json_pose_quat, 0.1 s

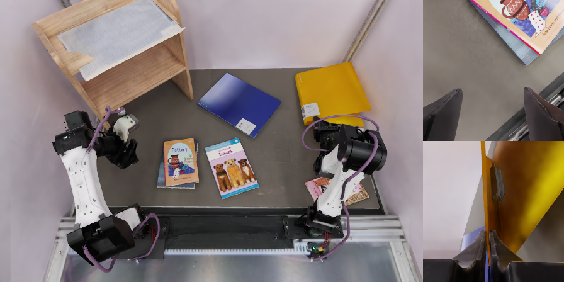R 412 -384 77, 97 -22 -13, -20 -30 -93, 3. L 206 315 210, 45 -45 -77, -69 -72 1, 59. Camera -166 12 954, 48 4 -87, 0 -100 -4
{"right": {"position": [0.412, -0.384, 0.077], "rotation": [0.316, -0.565, 0.499, -0.577], "gripper": 0.003}, "left": {"position": [0.206, 0.315, 0.210], "rotation": [0.130, 0.873, -0.351, 0.311], "gripper": 0.059}}

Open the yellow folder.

{"right": {"position": [0.405, -0.376, 0.093], "rotation": [0.254, -0.620, 0.393, -0.630], "gripper": 0.000}, "left": {"rotation": [0.131, 0.873, -0.351, 0.312], "gripper": 0.060}}
